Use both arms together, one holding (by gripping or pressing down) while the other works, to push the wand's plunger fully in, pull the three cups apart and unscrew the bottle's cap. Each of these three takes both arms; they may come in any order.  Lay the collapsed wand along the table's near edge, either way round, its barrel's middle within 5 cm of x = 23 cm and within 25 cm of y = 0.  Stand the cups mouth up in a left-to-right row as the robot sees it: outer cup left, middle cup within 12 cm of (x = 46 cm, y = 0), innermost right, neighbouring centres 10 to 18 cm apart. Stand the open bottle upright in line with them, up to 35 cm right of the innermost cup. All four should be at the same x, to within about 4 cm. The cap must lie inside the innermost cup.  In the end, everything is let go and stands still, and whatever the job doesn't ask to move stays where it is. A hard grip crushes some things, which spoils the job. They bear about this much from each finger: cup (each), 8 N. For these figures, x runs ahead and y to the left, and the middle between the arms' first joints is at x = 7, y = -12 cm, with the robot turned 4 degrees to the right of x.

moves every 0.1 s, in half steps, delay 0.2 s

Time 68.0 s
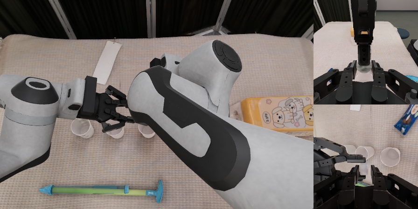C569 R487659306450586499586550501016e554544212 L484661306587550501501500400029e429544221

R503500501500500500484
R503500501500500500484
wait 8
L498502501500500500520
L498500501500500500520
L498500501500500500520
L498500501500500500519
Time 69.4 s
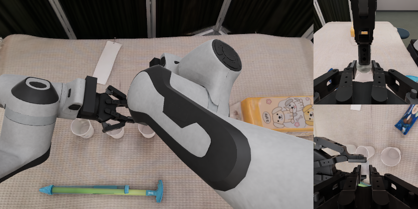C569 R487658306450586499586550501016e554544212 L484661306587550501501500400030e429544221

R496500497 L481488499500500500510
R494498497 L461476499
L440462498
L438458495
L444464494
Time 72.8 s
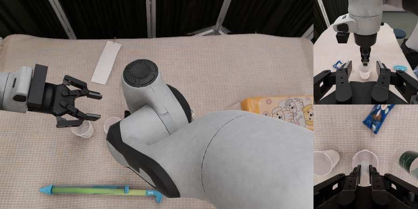C569 R492684306500600500600500501016e542549230 L461647305587550502502500400049e424545209

R499536503
R501522502
R500516500
R500514500
R500520500
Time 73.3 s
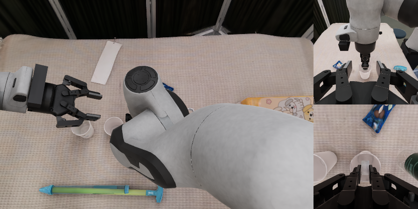C569 R492691306500600500600500501016e540550235 L461647305587550502502500400049e424545209

R501514502
R501510502
R498510501
R498516501
R498516501
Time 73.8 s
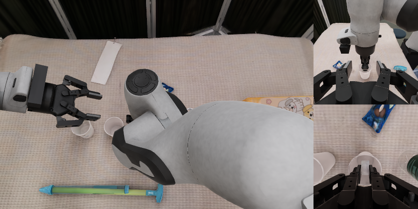C569 R492695306500600500600500501016e540552238 L461647305587550502502500400049e424545209

R501510502
hold
hold
hold
hold
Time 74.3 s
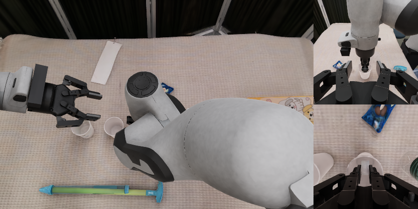C569 R492697306500600500600500501016e539552239 L461647305587550502502500400049e424545209

R500500500500500500514
R500500500500500500505
R500500500500500500505
hold
hold
hold
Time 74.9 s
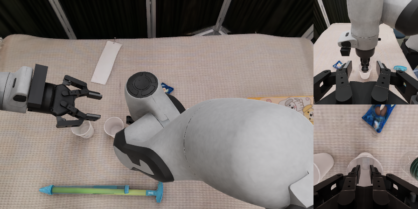C569 R492697306500600500600500501021e539552239 L461647305587550502502500400049e424545209

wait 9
R500478500
R500456500
R499426498
R500414496
R501412497
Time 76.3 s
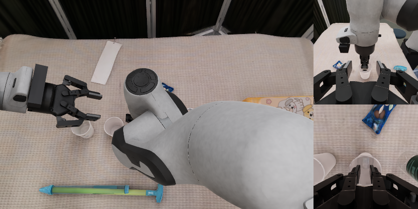C569 R492689306500600501600500501021e541550234 L461647305587550502502500400049e424545209

R503414496
R501416497
R501416497
R501450497
R501486497
